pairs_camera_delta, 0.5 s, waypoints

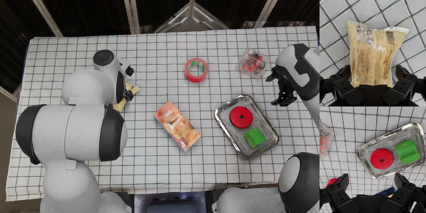R 414 -55 1049, -29 33 90, 8 95 -32, 85. L -177 -53 1227, 2 33 95, 86 47 -18, 85. Camera 1180, -2 -32 -95

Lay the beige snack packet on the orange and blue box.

R: position x=+0 y=+0 z=+0 grip=-1 | L: position x=+1 y=+5 z=+15 rotation rx=+0.1 ry=+0.0 rz=+0.0 grip=+1
